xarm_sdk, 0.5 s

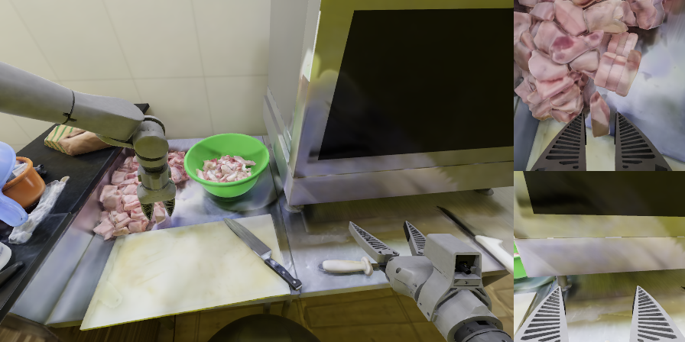R 345 -263 195, 93 -1 -37, -1 -100 2, 119. L 491 363 47, 6 25 -97, 42 -88 -21, 51. Base. Camera 59 27 625, 75 1 -66, 1 -100 0
right.set_servo_cartesian([344.6, -263.2, 195.0, 176.1, -68.4, 3.3])
right.set_gripper_position(844)
left.set_servo_cartesian([490.8, 363.1, 47.2, -167.8, -9.1, 23.4])
left.set_gripper_position(365)
base.move(0.0, 0.0, 0.0)

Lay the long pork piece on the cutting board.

right.set_servo_cartesian([344.7, -263.3, 194.9, 176.1, -68.4, 3.3])
left.set_servo_cartesian([492.5, 364.3, 36.0, -167.8, -9.2, 23.2])
left.set_gripper_position(64)
base.move(-0.1, 0.2, 0.0)
